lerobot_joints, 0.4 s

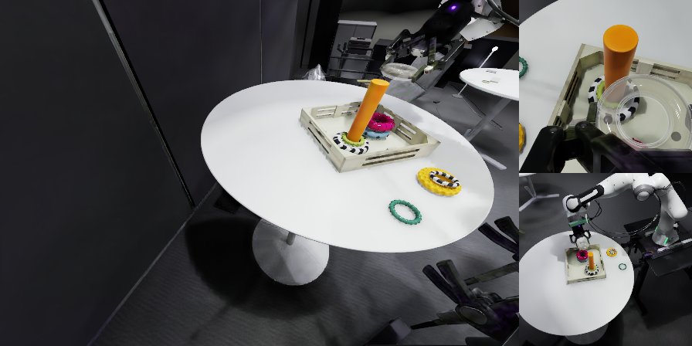R joints -6 40 -16 -86 52 96 48, 651 -41 195, -4 71 -70, 100 5 0, 83. Camera 344 496 350, 62 -30 -72, -42 -91 1
{"j1.pos": -6.4, "j2.pos": 40.1, "j3.pos": -15.8, "j4.pos": -85.9, "j5.pos": 51.6, "j6.pos": 96.1, "j7.pos": 47.7, "grip.pos": 95}

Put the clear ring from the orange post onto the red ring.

{"j1.pos": -9.5, "j2.pos": 48.3, "j3.pos": -15.4, "j4.pos": -80.3, "j5.pos": 53.0, "j6.pos": 97.1, "j7.pos": 45.4, "grip.pos": 49}
